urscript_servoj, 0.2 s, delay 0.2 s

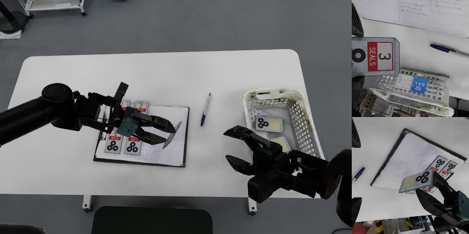R joints -58 -99 92 -106 3 -35 6, 359 -302 156, 47 67 -57, 69 13 71, 71. L joints -66 24 -89 -66 158 48 17, 395 -136 118, -16 -86 -49, 20 -51 84, 57. Camera 133 -214 858, 41 8 -91, 3 -100 -7
servoj([-1.0121, -1.7195, 1.6095, -1.8576, 0.0548, -0.6133, 0.1121]) # right
rq_move(62) # right
servoj([-1.1559, 0.4220, -1.5478, -1.1606, 2.7639, 0.8324, 0.2902]) # left
rq_move(100) # left

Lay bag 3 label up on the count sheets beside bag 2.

servoj([-1.0591, -1.7637, 1.4783, -1.8917, -0.0821, -0.4463, 0.5317]) # right
rq_move(59) # right
servoj([-1.2460, 0.4277, -1.5787, -1.2848, 2.7328, 0.6508, 0.5183]) # left
rq_move(141) # left
